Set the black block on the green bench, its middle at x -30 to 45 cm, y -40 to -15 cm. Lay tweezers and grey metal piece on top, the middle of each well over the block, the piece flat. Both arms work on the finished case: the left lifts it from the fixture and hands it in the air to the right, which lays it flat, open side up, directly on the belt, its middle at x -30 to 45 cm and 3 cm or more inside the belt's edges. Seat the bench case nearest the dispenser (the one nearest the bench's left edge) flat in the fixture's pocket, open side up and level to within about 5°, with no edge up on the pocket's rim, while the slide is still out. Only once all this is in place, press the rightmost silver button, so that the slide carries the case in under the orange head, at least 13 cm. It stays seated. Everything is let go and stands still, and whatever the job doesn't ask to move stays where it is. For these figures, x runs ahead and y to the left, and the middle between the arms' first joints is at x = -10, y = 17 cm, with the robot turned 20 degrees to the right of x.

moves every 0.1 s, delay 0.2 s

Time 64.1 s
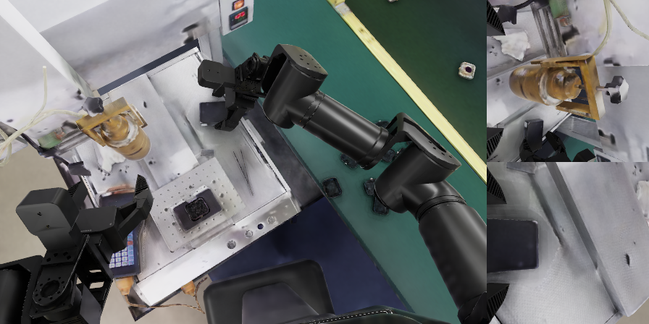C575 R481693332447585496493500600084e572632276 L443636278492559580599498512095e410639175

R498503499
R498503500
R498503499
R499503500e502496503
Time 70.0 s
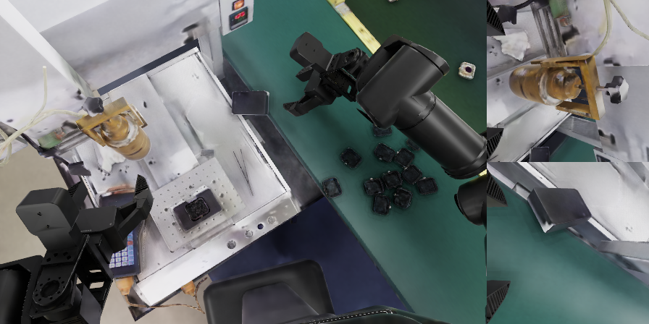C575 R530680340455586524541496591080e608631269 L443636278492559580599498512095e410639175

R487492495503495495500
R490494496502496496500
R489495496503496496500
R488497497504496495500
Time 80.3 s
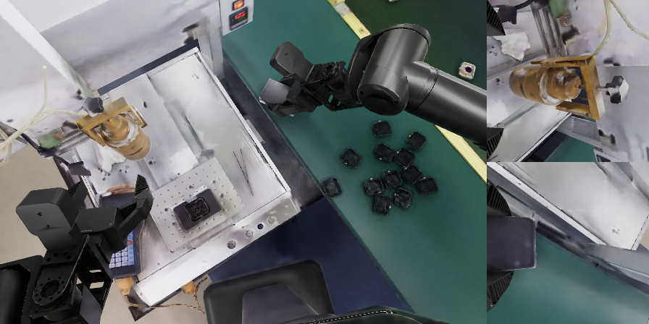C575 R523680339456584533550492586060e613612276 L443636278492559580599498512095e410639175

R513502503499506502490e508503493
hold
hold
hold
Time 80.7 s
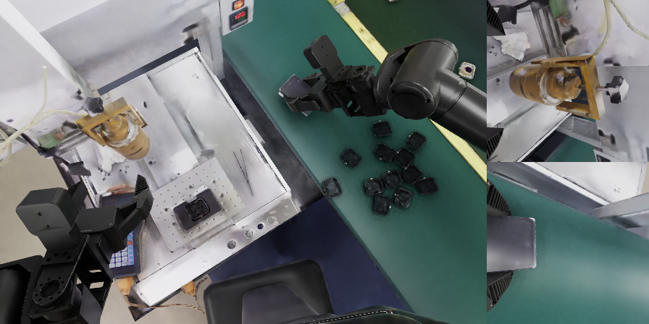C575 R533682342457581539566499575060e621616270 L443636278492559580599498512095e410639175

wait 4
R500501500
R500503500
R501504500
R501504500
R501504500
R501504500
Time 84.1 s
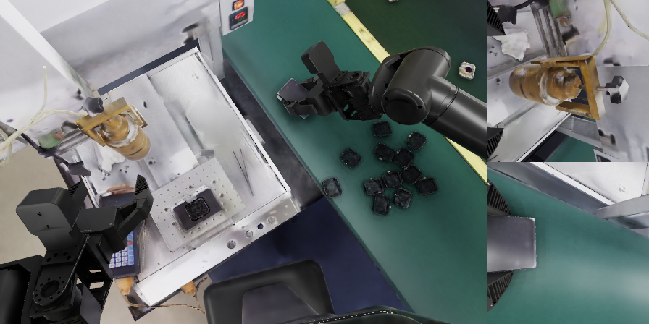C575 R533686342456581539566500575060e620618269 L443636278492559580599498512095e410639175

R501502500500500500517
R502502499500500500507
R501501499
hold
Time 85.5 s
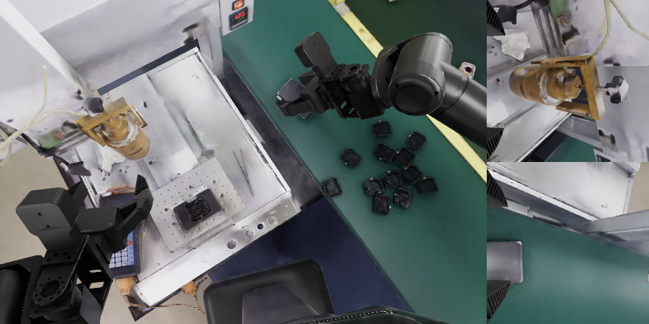C575 R526673337456581539566501575079e619615271 L443636278492559580599498512095e410639175

hold
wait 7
R492503498498501501500e494503502
R471512489493503503500e480511506
R446523476487505506500e463521510
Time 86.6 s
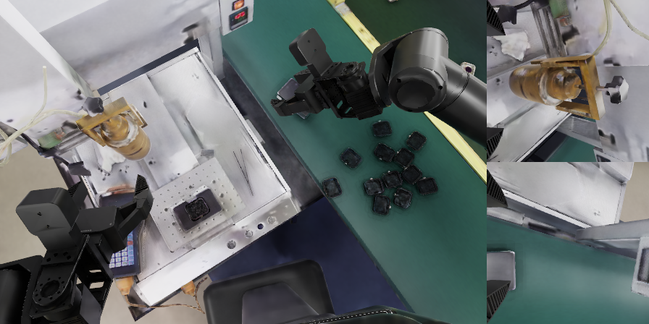C575 R523669336455580539566501575079e616615273 L443636278492559580599498512095e410639175

R429532461480506507500e449528509
R423537450476507505500e440530505
R425535443475508502500e437528500
R436531441477507498500e441524495
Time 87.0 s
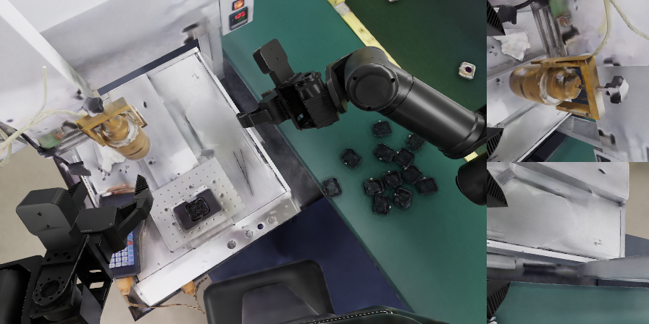C575 R499678325450583525571522567079e601623277 L443636278492559580599498512095e410639175

R452524448481504497500e452517492
R471515466488502498500e470510494
R490508487495502499500e488504497
R498503497
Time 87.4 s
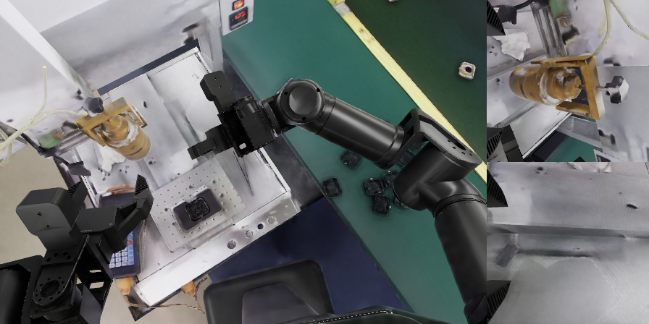C575 R475688305452587504576540552079e580631276 L443636278492559580599498512095e410639175

R500502499
hold
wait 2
R500501499500500500460
R500501499500500500460
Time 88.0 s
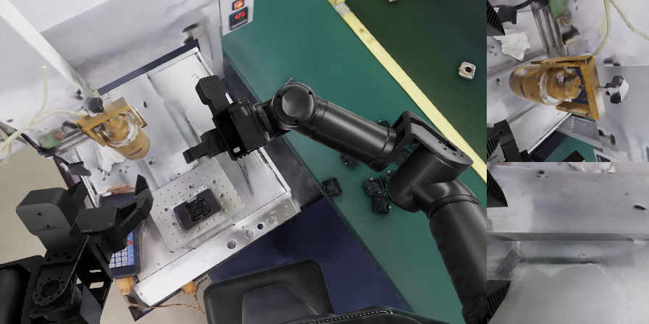C575 R473689303452588502577541550079e577632276 L443636278492559580599498512095e410639175

R500500500500500500460
R500500500500500500460
R500500500500500500460
R500500500500500500469
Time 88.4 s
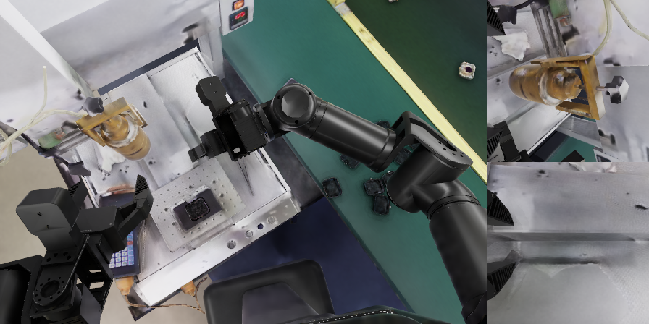C575 R473689303452588502577541550036e577632276 L443636278492559580599498512095e410639175

R500500500500500500486
hold
hold
hold
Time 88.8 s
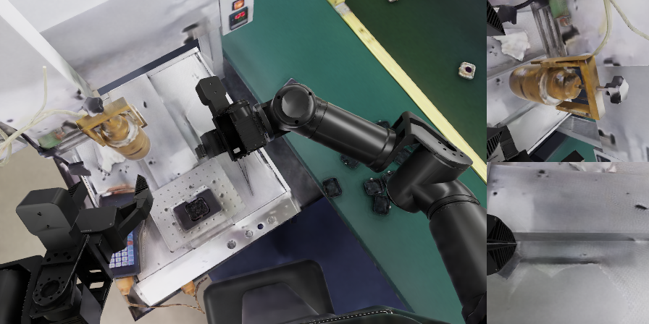C575 R473689303452588502577541550000e577632276 L443636278492559580599498512095e410639175

R500501500
R500502500
R500503500500499500500
R500504500
R500503501
R500502501
R500502500500499500500e500494504
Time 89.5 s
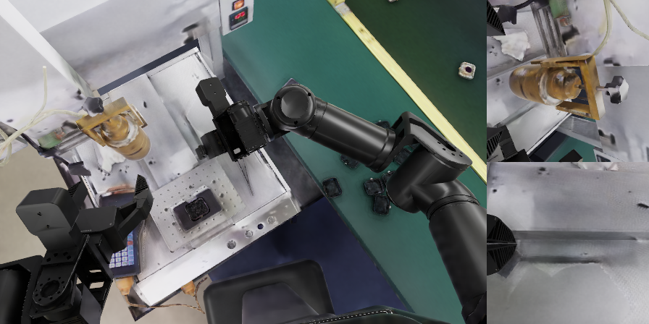C575 R473690303452588502576541550000e577632276 L443636278492559580599498512095e410639175

R500502500e500493505
R501501503
R501502502
R500502501
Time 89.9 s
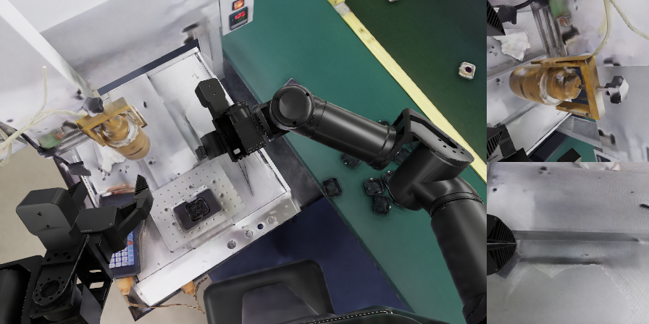C575 R473691303452588501576541551000e577631277 L443636278492559580599498512095e410639175

R500503501
R500503501
R500503500500499500500
R500504500
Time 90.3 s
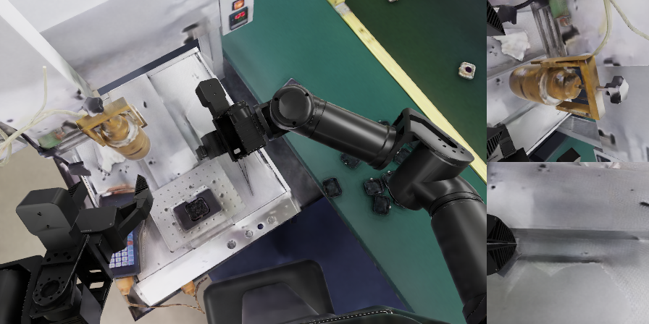C575 R473692303452588501576541551000e577631277 L443636278492559580599498512095e410639175

R500503500
Re500495504
R500502500e500494504
R501502502
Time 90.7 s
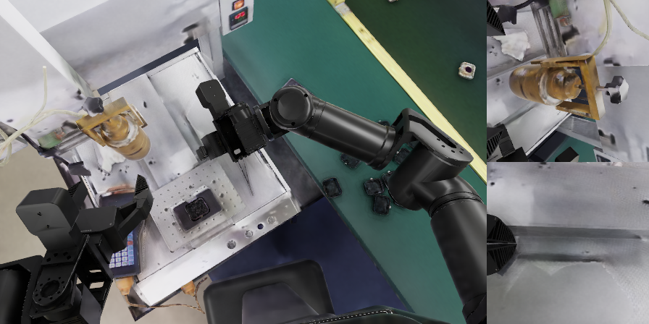C575 R473693303452588501575541551000e577631277 L443636278492559580599498512095e410639175

R500502501
R500502502
R500502501
R500502501
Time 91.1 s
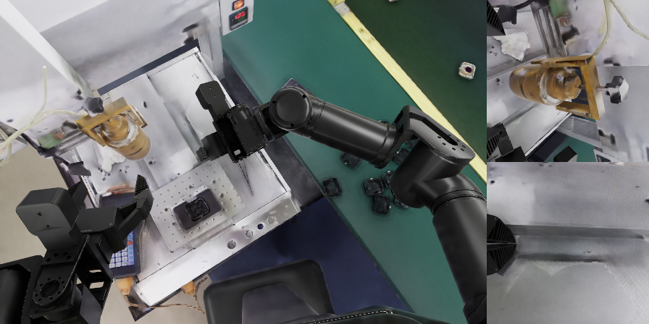C575 R473694303452588501575541552000e578630277 L443636278492559580599498512095e410639175

R500502500
R500503500
R500503500
R500503500
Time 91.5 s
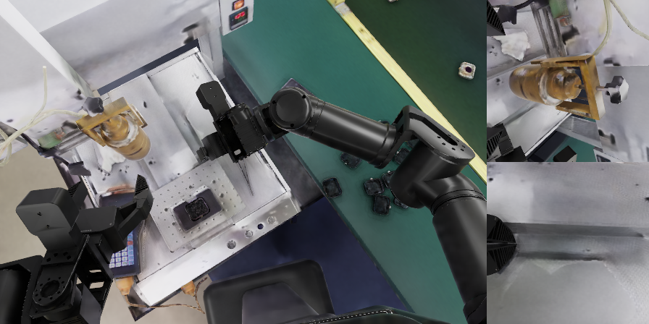C575 R473695303452588501575541552000e578630277 L443636278492559580599498512095e410639175

R500504500
R500500500
hold
hold
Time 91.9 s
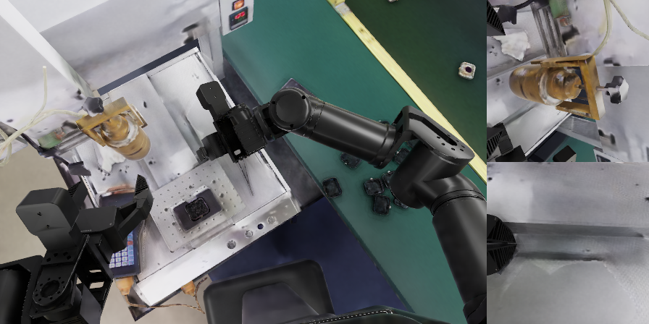C575 R473695303452588501575541552000e577630277 L443636278492559580599498512095e410639175

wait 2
R500501503
R501500507
R501500509
R502501510
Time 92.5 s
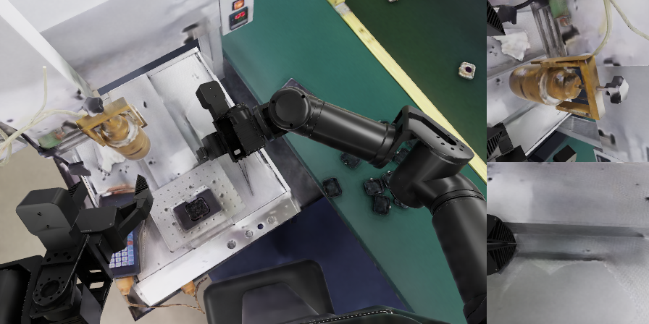C575 R473695303452588501575541552000e577630277 L443636278492559580599498512095e410639175

R502501510
R502501511
R503501511
R503502511
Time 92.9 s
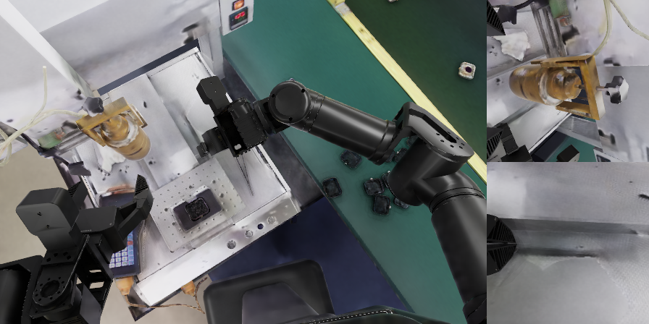C575 R473695306452587500575541552000e576628278 L443636278492559580599498512095e410639175

R503502511
R503502512
R503502512
R503502511e500491505
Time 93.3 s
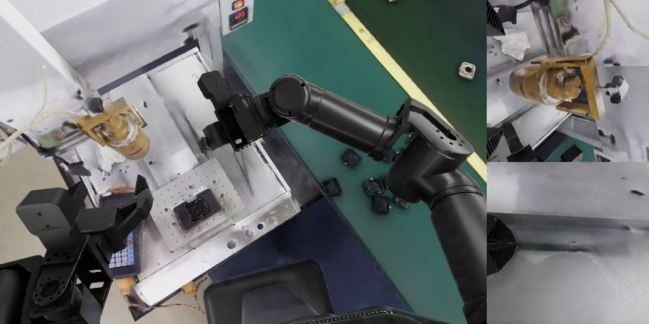C575 R473695309451587500575542552000e575627279 L443636278492559580599498512095e410639175

R504502511e500491505
R505502512
R504502510
R503502506
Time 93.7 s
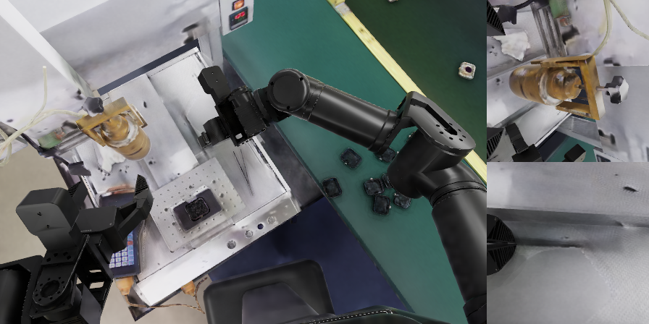C575 R474695312451587500575542552000e574624281 L443636278492559580599498512095e410639175

R503502504
R504491501
R505480500
R501483500
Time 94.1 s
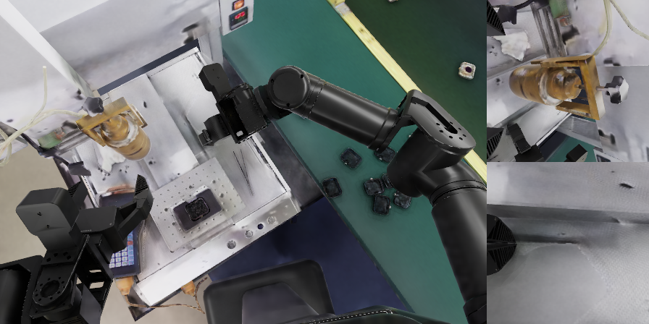C575 R475694313452588500575541552000e574623281 L443636278492559580599498512095e410639175

R499492500
hold
hold
hold
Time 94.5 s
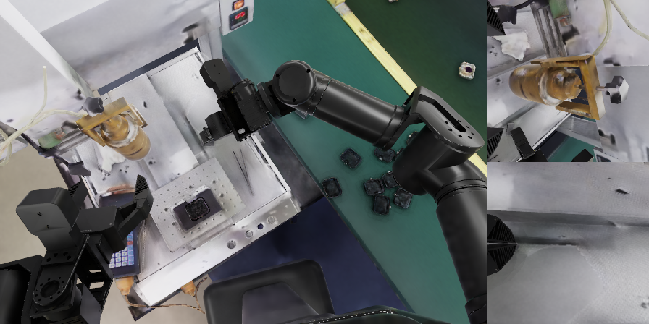C575 R475690313452588501576540552000e576622282 L443636278492559580599498512095e410639175

hold
R499485500500500501532
R499470500500500501532
R499461502501500501525
R499461502501500500510
R499477502
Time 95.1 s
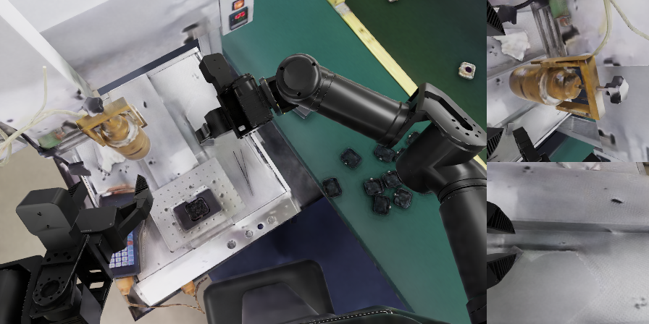C575 R475683313452588501575541551025e577621282 L443636278492559580599498512095e410639175

R499492502
hold
hold
R499501500501499500500e499499500
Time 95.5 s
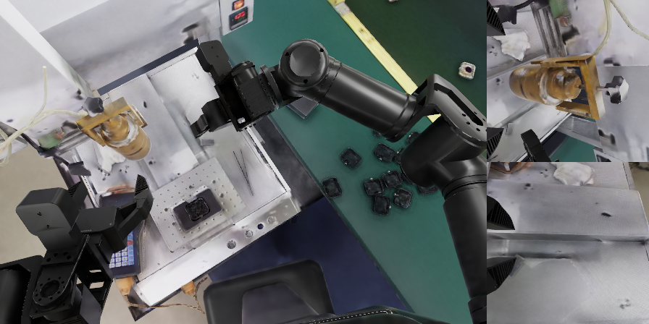C575 R475675313452588501575541551031e577617284 L443636278492559580599498512095e410639175

R496502500503496501500e498497501
R490504500507493502500e495494502
R487506499510490502500e493492503
R485507497511486501500e491490503
R486508496512483501500e489487504
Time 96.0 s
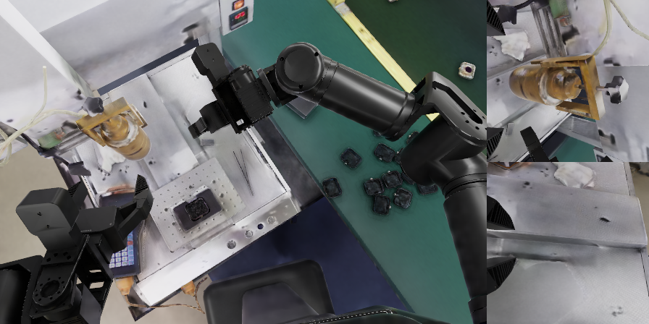C575 R474676314451587503572539557031e577617284 L443636278492559580599498512095e410639175

R488510496513481500500e489486504
R493513496513479498500e489486503
R496513494512477497500e488485503
R502514497511477495500e490485503
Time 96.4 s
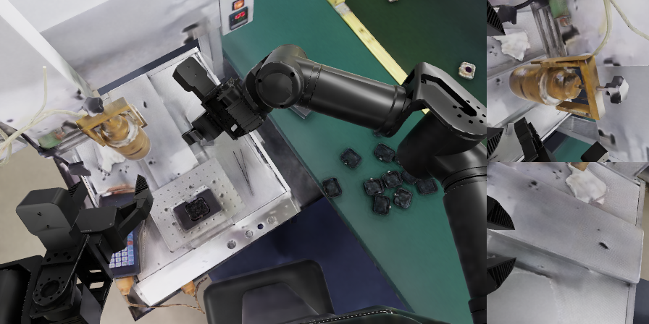C575 R468681313448585507553526581031e573611286 L443636278492559580599498512095e410639175

R507513498510478493500e490485502
R510512499509480492500e491486502
R512510501508483492500e493487501
R513508502506486493500e494490501
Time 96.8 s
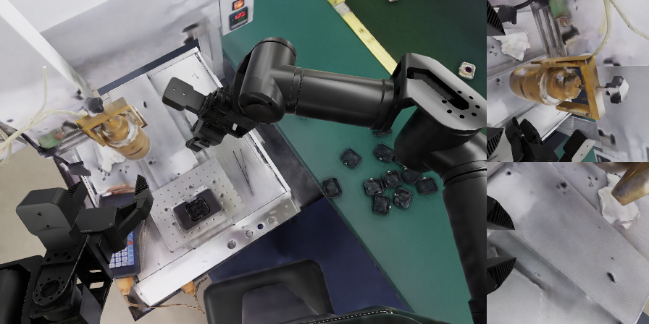C575 R469687312454589503525509596031e569606287 L443636278492559580599498512095e410639175

R511505503504489494500e496492501
R507503502503494496500e496495500
R502501500501498498500e498498500
hold
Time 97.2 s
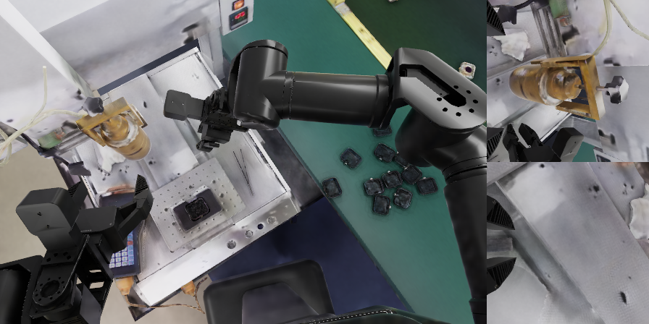C575 R474690312462592502507501600031e567602287 L443636278492559580599498512095e410639175

hold
hold
hold
R499500500
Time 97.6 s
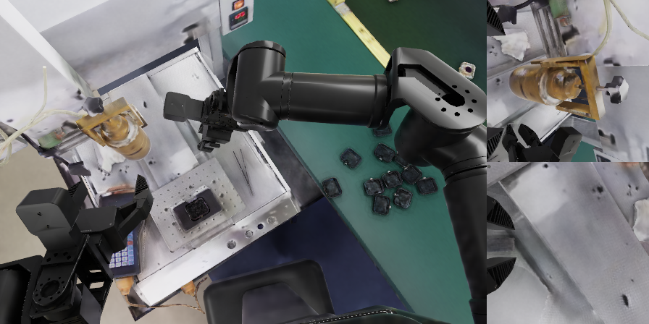C575 R474690312463593502506500600031e566602287 L443636278492559580599498512095e410639175

R500502500
R500503500
R500503500
R500504500500499500500
R500504499
R501504499
R500503499
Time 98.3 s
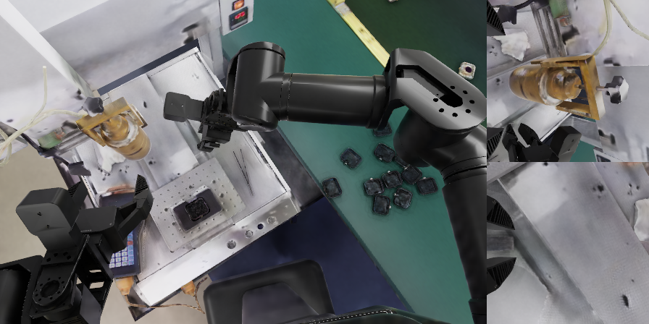C575 R474691313463593502505500600031e566602287 L443636278492559580599498512095e410639175

R500504500
R500504500
R500504499
R500504499
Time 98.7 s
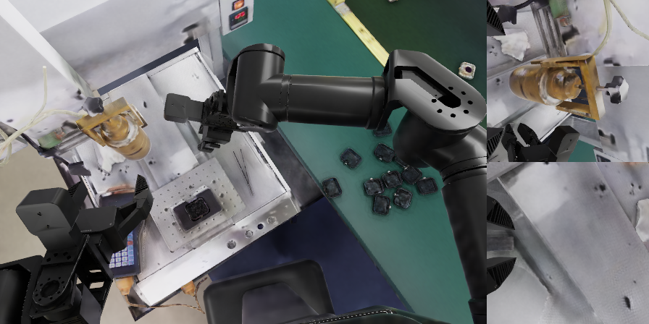C575 R474692313463593502505500600031e566603287 L443636278492559580599498512095e410639175

R500504500
R500504500
R500504499
R500504499
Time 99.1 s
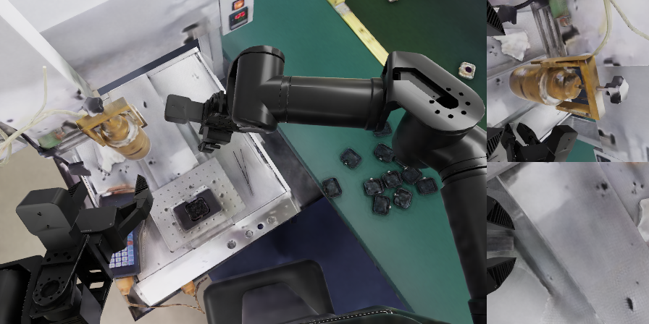C575 R474693313463593502505500600031e566603287 L443636278492559580599498512095e410639175

R500504500
R500504500e502507499
R501504499e502507499
R500503498
